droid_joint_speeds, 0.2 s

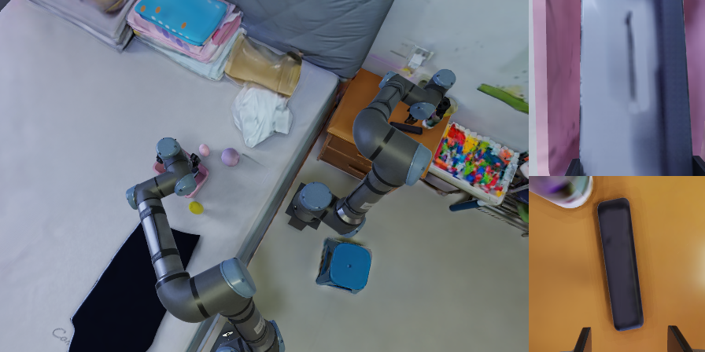R joints -188 -110 -99 -60 90 73, -209 -906 104, 0 0 -100, -16 99 0, 58. L joints -125 -125 -71 -77 89 -29, 499 -182 135, -4 1 -100, -11 -99 0, 78. Camera 46 -6 1445, 13 -24 -96, -88 -48 0

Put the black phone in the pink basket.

[0.00, 0.00, 0.00, 0.00, 0.00, 0.00, 0.34, 0.02, -0.09, 0.00, 0.09, 0.00, 0.02, 0.57]
